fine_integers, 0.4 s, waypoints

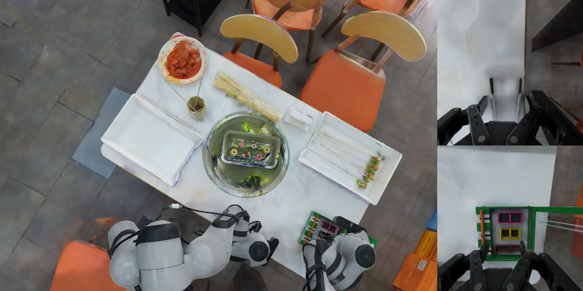R 415 -344 106, 2 0 -100, 7 -100 0, 65. L 246 -70 13, 0 1 -100, -100 0 0, 76. Camera 352 144 1475, 12 8 -99, 52 -85 0
41492,-34360,10626,31365,1147,256,6522,24608,-6967,1332,-22121,22191,39,7604

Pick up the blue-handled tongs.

41510,-34325,10640,31393,1131,35,6488,24648,-6906,1327,-22131,22179,34,3584
